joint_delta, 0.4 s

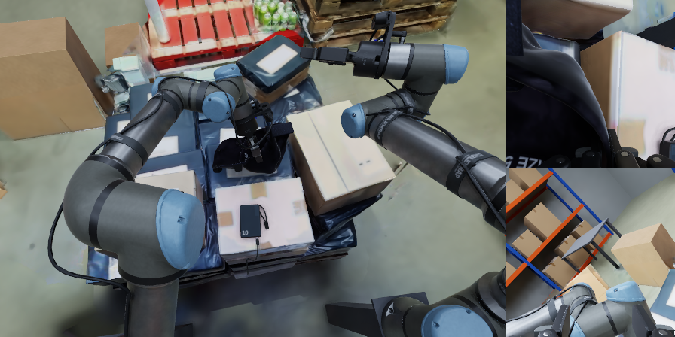R joints -76 -110 -100 17 143 33, 627 -160 697, 40 91 -14, 62 -38 -69, 58. L joints -109 -138 -62 -93 67 67, 559 -47 320, -49 -27 -83, -85 -7 52, 9. Camera 125 25 1161, 43 -5 -90, -12 -99 0

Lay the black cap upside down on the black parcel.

R500500500500500500501 L500488488523500500491
